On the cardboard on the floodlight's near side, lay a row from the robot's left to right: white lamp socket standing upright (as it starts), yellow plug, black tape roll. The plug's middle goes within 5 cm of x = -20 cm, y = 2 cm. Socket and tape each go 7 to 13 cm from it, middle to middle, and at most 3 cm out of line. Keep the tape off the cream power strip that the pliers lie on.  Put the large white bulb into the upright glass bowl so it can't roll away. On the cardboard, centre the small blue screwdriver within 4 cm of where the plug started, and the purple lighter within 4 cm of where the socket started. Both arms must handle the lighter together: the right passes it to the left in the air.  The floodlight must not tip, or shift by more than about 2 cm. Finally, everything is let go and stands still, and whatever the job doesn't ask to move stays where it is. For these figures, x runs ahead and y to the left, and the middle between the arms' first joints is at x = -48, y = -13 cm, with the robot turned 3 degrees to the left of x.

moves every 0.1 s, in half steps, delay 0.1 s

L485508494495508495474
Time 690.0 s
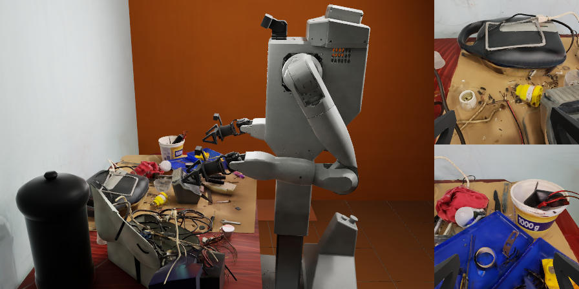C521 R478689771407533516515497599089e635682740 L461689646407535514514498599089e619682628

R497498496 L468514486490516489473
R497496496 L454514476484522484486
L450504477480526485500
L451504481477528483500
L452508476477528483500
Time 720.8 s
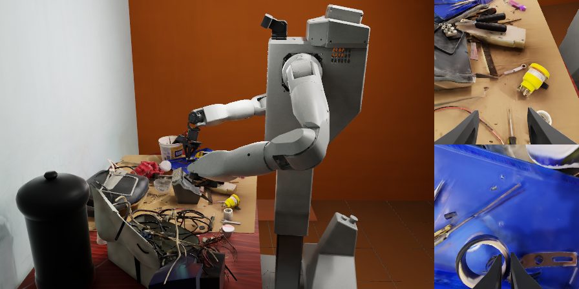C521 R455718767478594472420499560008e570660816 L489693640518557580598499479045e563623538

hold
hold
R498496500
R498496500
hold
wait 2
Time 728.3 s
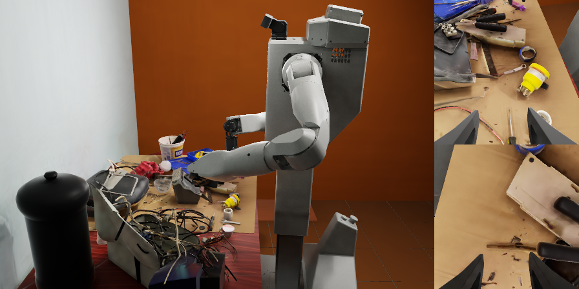C521 R517716723510593465403502477043e602674802 L489693640518557580598499479045e563623538

R494504586505486503500
R500508577502486502500
R509512567502486500500e499444563
R510512543502490500500e493454551
R504508544504490499500
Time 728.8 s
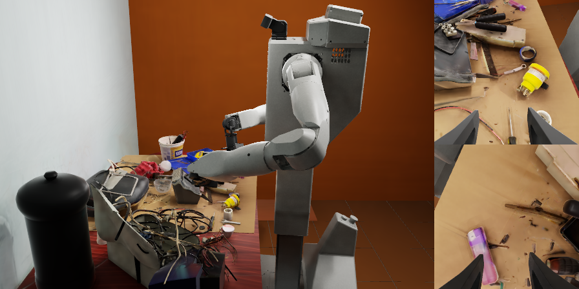C521 R519718739514593467407502464043e602663816 L489693640518557580598499479045e563623538

R492502542501490504500
R495504535500492502500
R501508534502490500500
R502508526502488500500e489476524
R499506520502490500500e487476522
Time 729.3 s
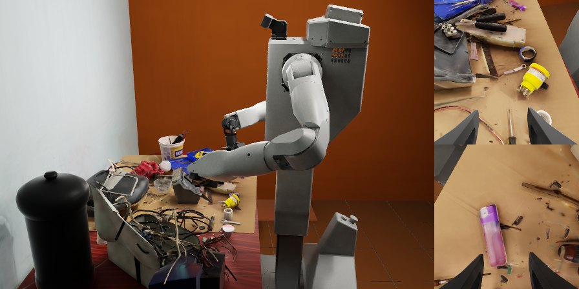C521 R520720747517594469410501455043e602657822 L489693640518557580598499479045e563623538

R493502521500490502500
R491502521501488504500
R494502515500492502500
R495504511502490502500
R497506508502486502500
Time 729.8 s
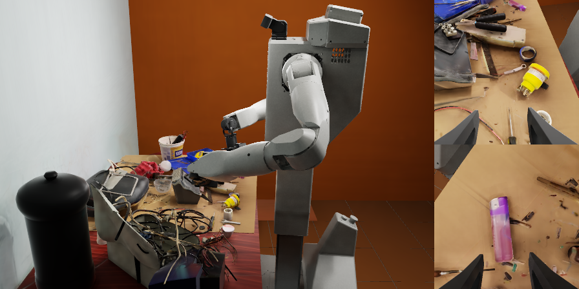C521 R520722750520593470415501447043e600654825 L489693640518557580598499479045e563623538

R497504505500490502500
R493502507e485488510
R495500505e487488510
R491498509
R491496507
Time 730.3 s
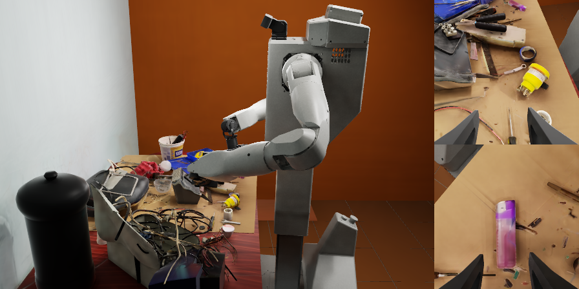C521 R522723750522593472419501442043e598653826 L489693640518557580598499479045e563623538

R493498505
R493498505
R495498505
R496498503
hold
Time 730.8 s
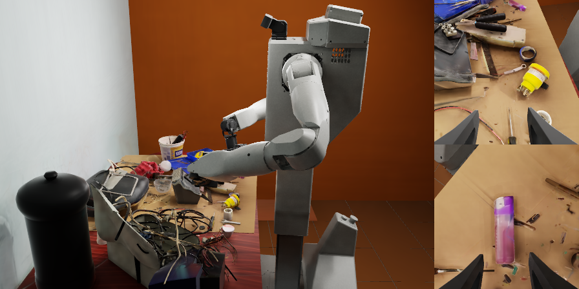C521 R521723750521594472419501442043e598653826 L489693640518557580598499479045e563623538

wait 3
R499512504500498500500
R499522506
R502528500500498498500
R507530491500496498500
R508528485
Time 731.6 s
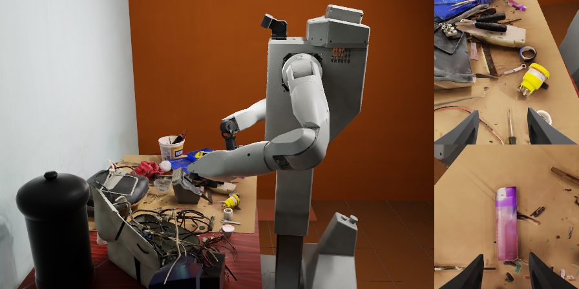C521 R520727752522594473419502442043e598653826 L489693640518557580598499479045e563623538

R504522485
R505520489
R505518491
R505512493498498500469
R505506493498498500469
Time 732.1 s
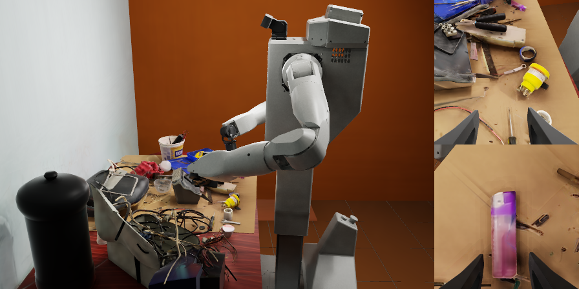C521 R521731750522594473419501441037e598655823 L489693640518557580598499479045e563623538

R505504495500498500482
R503504494
R505504495
R505504495
R505504495
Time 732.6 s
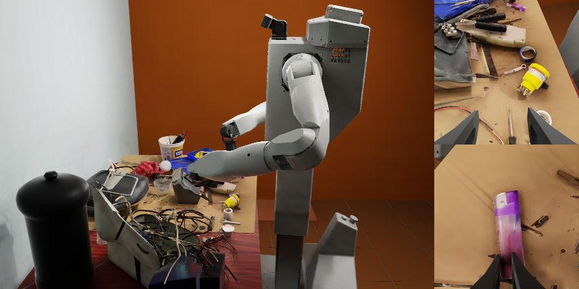C521 R521731750521594473420501441011e598655824 L489693640518557580598499479045e563623538

R504490497
R500478500
R499460506
R495446511
R492460513
R495484509
R497494505
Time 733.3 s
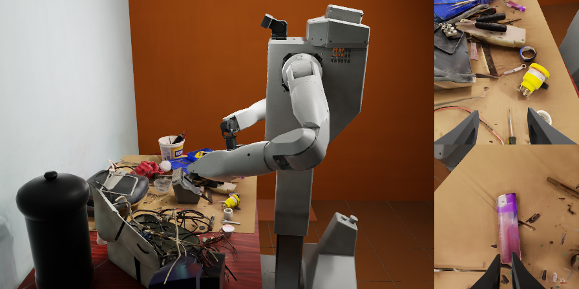C521 R520724750521594472420500440011e598653826 L489693640518557580598499479045e563623538

R499496504e495492507
R499496504
R495494505
R495496505
R496496503
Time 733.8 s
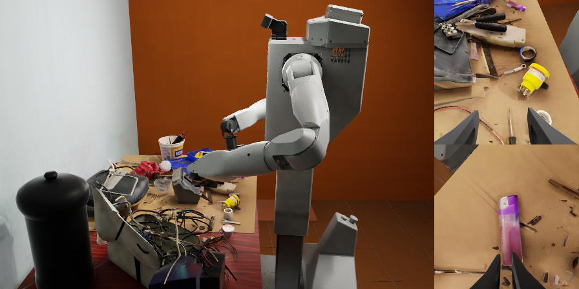C521 R521724750522594473420501440011e597653826 L489693640518557580598499479045e563623538

hold
hold
hold
hold
hold
R500504498507496507533
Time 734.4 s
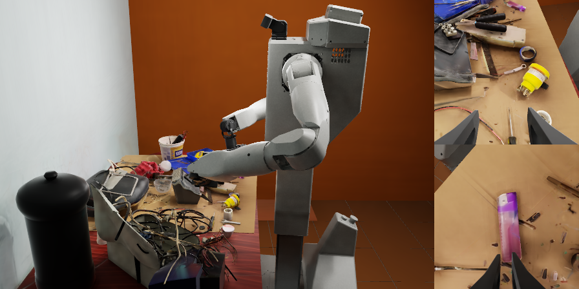C521 R520724751521594473420501440011e597652826 L489693640518557580598499479045e563623538

R497508496516490514533
R501508492518486516519
R498506488516488514500
R496504488509494509500
R496504486
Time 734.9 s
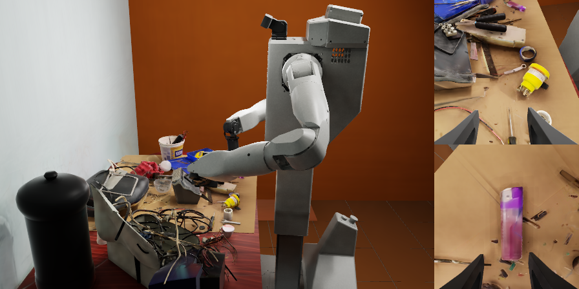C521 R520726751513598486425501434042e597653825 L489693640518557580598499479045e563623538

R499516490
R501522492e495504497
R503522495e496502499
R500516498
R496514499
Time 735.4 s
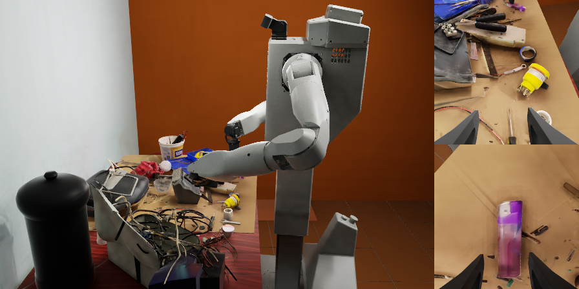C521 R522729748514598487425502434042e596655824 L489693640518557580598499479045e563623538

R498516498
R499510494
R501510494
R503514494
R503512494
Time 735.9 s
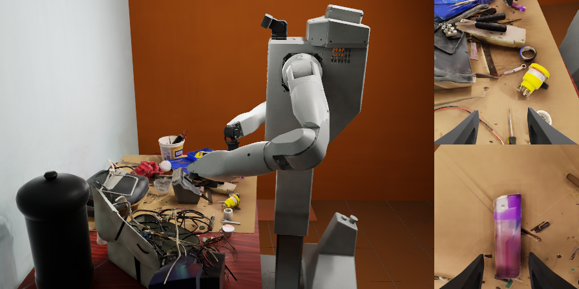C521 R521732749513598487425501434042e596655824 L489693640518557580598499479045e563623538

R501506494
R501502496
R501502496
hold
hold
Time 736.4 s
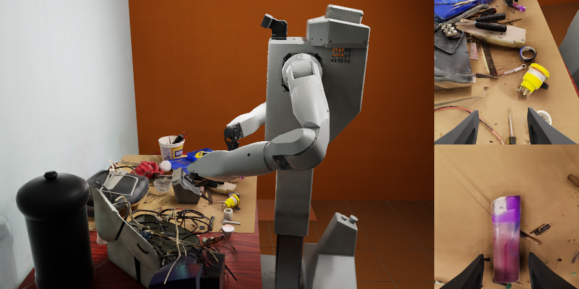C521 R520732749512598487425501434042e596656823 L489693640518557580598499479045e563623538

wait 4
R500502500
R500504500
R500504500500500500469
R500502500500500500469
R500500500500500500483
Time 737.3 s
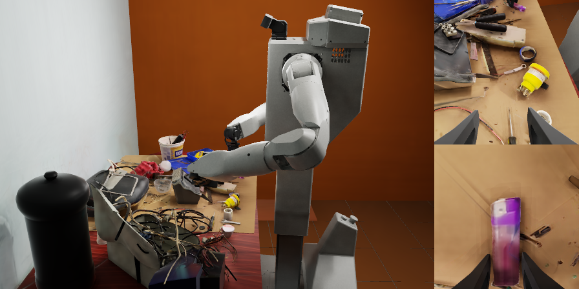C521 R521733748512598487425501434027e596656823 L489693640518557580598499479045e563623538

R500500500500500500489
R500500500500500500489
R500500500500500500489
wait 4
R490484483489504495490 L505498524506498499500
R481468466481508493490 L511496547514496498500
R472456455474510489490 L517496566522496499500
R465452454470512490490 L520496570526496498500
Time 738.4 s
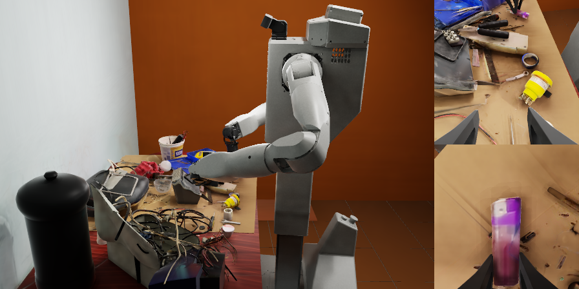C521 R520730744516596478423498437023e595657822 L490693644516553583598499481045e564627540

R463452455468514488490 L517496568526494498500
R468454458468514488490 L515496569526492498500
R470454456468514488490 L519498568526494496500
R469452454468514488490 L519498568526494496500
R469454452468512486490 L515498569526492498500
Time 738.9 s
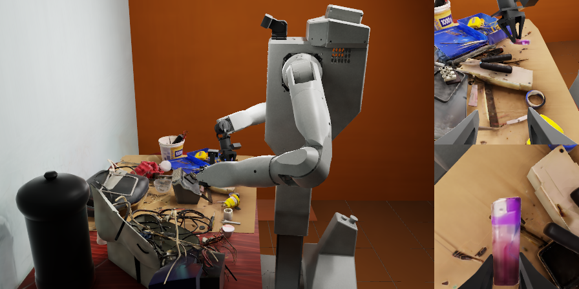C521 R512718732521583449415491449023e592661818 L494692661512533594599501487045e570641547

R469454452468512486490 L515496567526492498500
R469454452468514488490 L517498566526494496500
R469452452468514488490 L515498565526494496500e532568554
R473454451468514486490 L511496565526492498500e532566558
R475460453470514486490 L511496563524492499500
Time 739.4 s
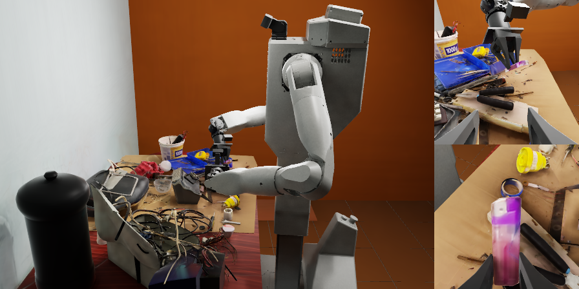C521 R505706720523563425408488462023e589667811 L498691677507511599600502493045e576655557

R483476468483508492490e492512483 L508498541516496498500
R488480471483508492490e498512484 L503498534514496498500
R489478475479508491490 L498496531516494500500
R485478478479510491490 L500496528516496500500
R491484477479510491490 L504494530518496498500
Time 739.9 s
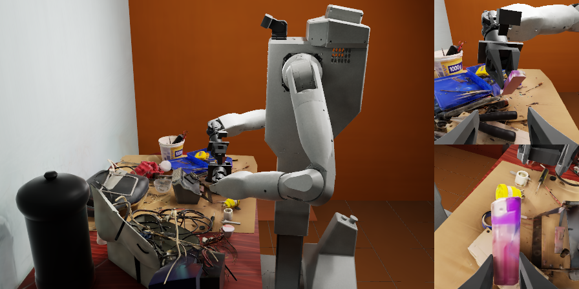C521 R501699713520545413405489472023e589672806 L499691687502496600600501498045e580665566

R495490478476510489490 L499496522518494498500
R498492482479508491490 L498496518514496500500
R498494484476510489490 L500498516516496500500
R496490486472512488490 L502496516520494499500
R499496490481510491490 L500500512516496498500
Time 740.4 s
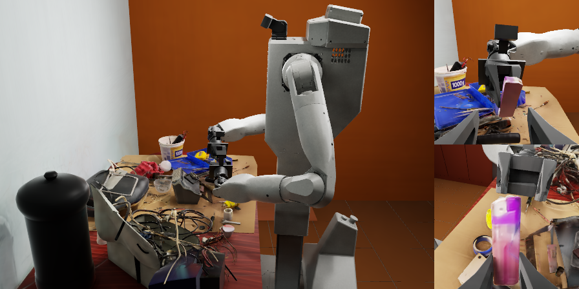C521 R499696708516525404402493482023e592676800 L499689692498481598600501503045e583670573

R503500490481510491490 L504500512510498497500
R499494490472512488490 L499498508
R499494490470512488490 L499498506
R501502492476510489490 L499498506
R501500496487504494490
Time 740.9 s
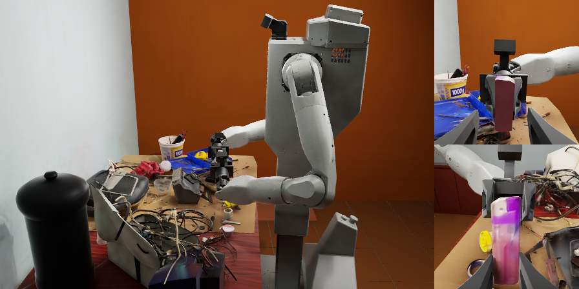C521 R499696706508503400400500492023e597679793 L500689695496475597600499504045e585673577

hold
R496496503
R494494503
R496494503
R496494503
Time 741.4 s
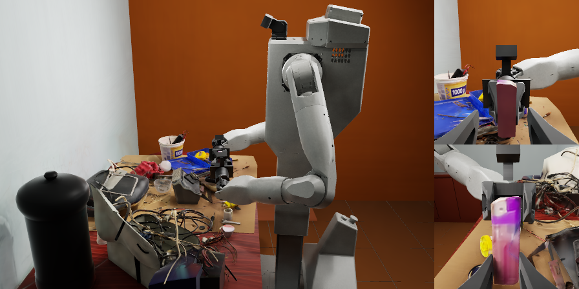C521 R499697705506499400400502494023e599680791 L500689695496475597600499504045e585673577

hold
hold
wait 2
L502502514
L502504528
L501502522
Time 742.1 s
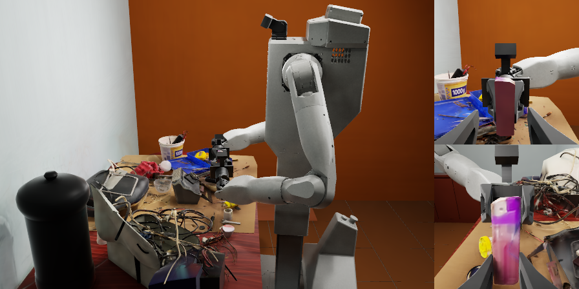C521 R499696706506499400400502494023e599680792 L500689696496475597600499504045e585673578

L499496520
L498496518
L498496516
L498496514502500500500
L500496516
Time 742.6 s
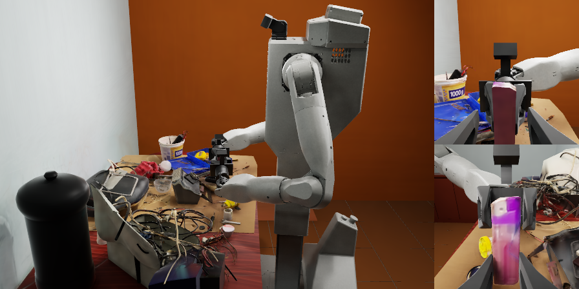C521 R499696706506499400400502494023e599680792 L499688701495475597600499504045e584676581

L500496516
L499498510
L499496508
L500496512
L501498510
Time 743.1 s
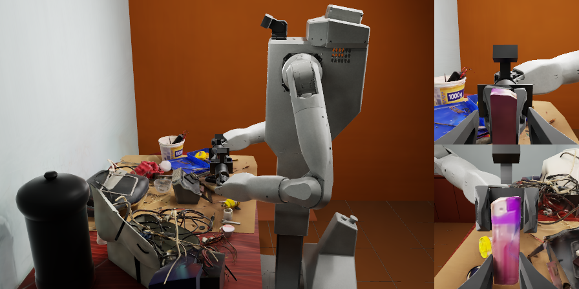C521 R499696706506499400400502494023e599680792 L499688704495474597600499504045e584677583

L501498506500500500467
L500498502500500500467
L500498500500500500481
L502498500500500500491
L502498500500500500491
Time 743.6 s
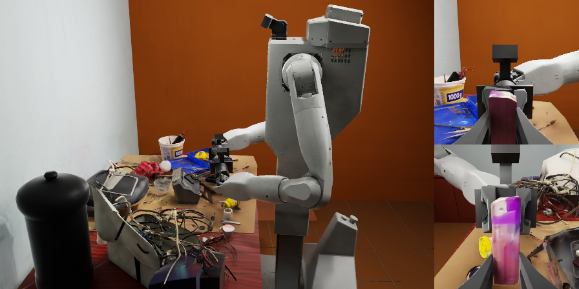C521 R499696706506499400400502494023e599680792 L499688705495474597600499505023e584677584

L502500500500500500491
L500500502
L500500500
hold
hold
R500502500500500500523
R500502500500500500523
R500500500500500500517
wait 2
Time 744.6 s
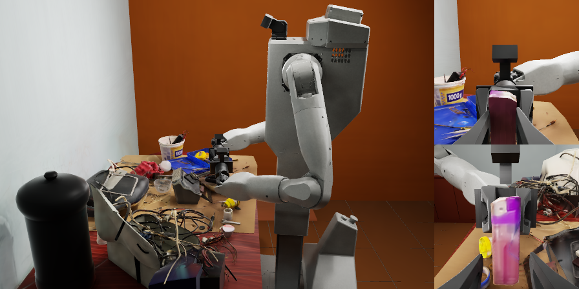C521 R499696706506499400400502494044e599680792 L499687705495474597600499505023e584677584

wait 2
R500500512
R498500527
R497500539 L498498474492500499490
R496504545 L499498450486498498490
R489500550508502501531 L494498430477498497490
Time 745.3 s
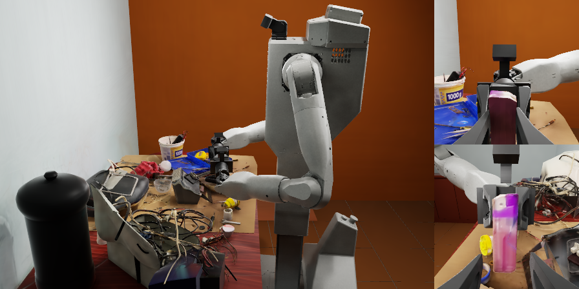C521 R498695710506499400400501494045e599679794 L499686703495476597600499505023e584676582

R479496553512502500531 L492504426471498494490
R474492558516500500518 L485502431469498494490
R470488559518500502500 L477498435471498494490
R469488557521500503500 L469502438471498494490
R473492556520500501500 L464502440471496496490
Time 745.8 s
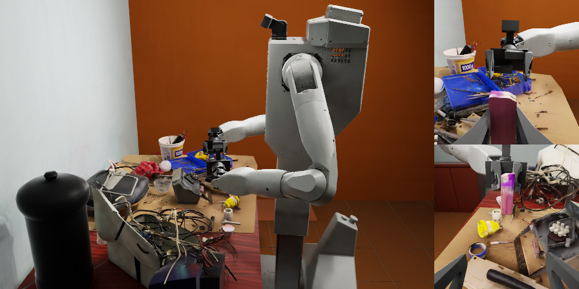C521 R493694723505509401400501495075e595674802 L494686686492501600600495508023e581663565

R473490556520500501500 L458506447471496496490e475464463
R471490556520500501500 L453506452471498496490
R472490558520500501500 L447510455471498496490
R470490559520500501500 L439508456471498496490
R472490558520500501500 L437512456471498496490
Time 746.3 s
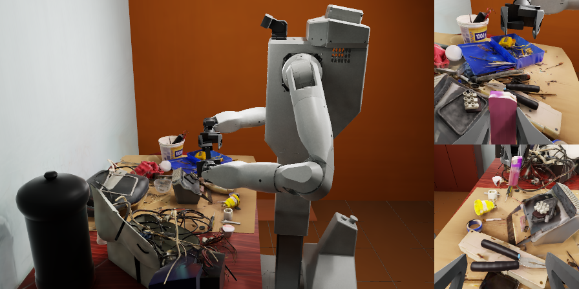C521 R487691736506526404400501494075e590668810 L483689674490527596599492512023e574655557

R470490559520500501500 L433514457471496498490
R471490554521500503500e475460542 L434516463471496498490
R473492552521502503500e475458542 L439520466471496496490
R480494545522502501500 L435518467471496496490
R483496535520502501500 L433518465473498498490
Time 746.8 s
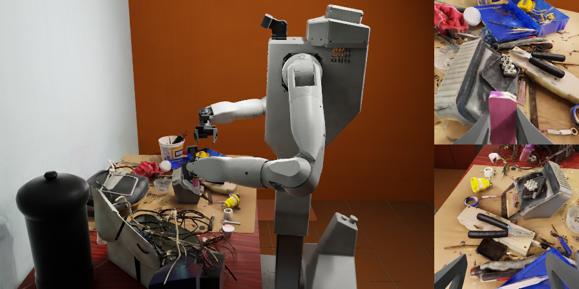C521 R480689749506542410400501494075e584661819 L469694665490551585598492517023e562652555

R487498524520500501500 L431520465473496498490
R490498517520500501500 L431522465471496496490
R494498513518500502500 L435522469471496496490
R494498513518500502500 L433520469473496498490
R495502509516502502500e491476519 L435522471473496498490
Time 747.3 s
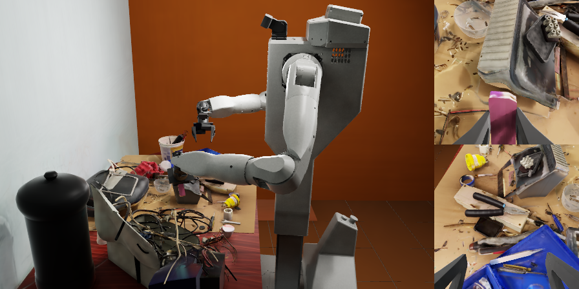C521 R478689754505557418400501494075e581656823 L455702656491572569597492521023e549651557

R495500507514502502500e492478517 L435526471473496498490
R499498508508500501500 L437526470473496498490
R497498505 L437524470473496498490
L439526468473496496490
L439528468473494496490
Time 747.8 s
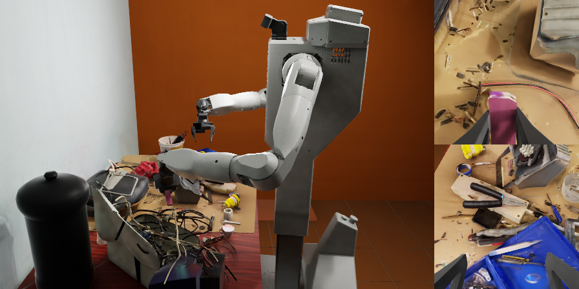C521 R477690755504563423400501495075e580653825 L442711647493587548597494525023e537650563

L441530468473494498490
L445530467473496498490
L451532464473496496490
L450532460473496496490
L456530460473496496490
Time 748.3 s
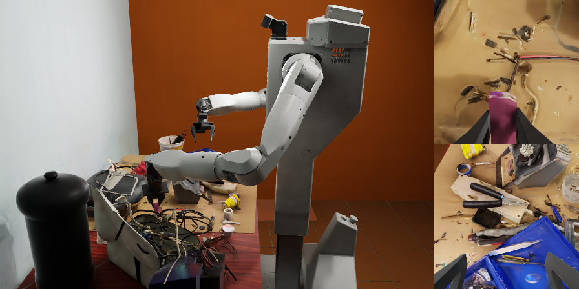C521 R477690755504563423400500495075e580653825 L431722638496597525596496529023e525649570

L460530461473496498490
L475530477484496498490
Re497492506 L487530492494498499490
Re499490506 L496528499
L500524498
